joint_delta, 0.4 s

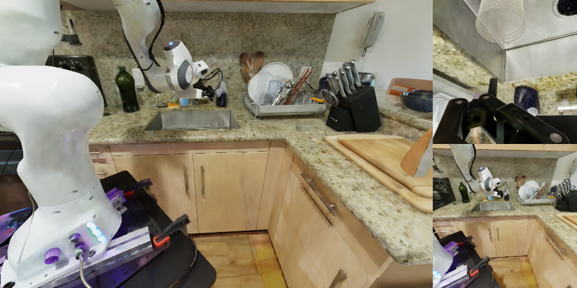R joints 36 18 -14 -130 -5 192 6, 639 272 127, 64 23 -73, -38 92 -4, 88. Camera 26 -439 346, 62 63 -46, 71 -70 0

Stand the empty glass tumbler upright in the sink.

R521494479493504489498499
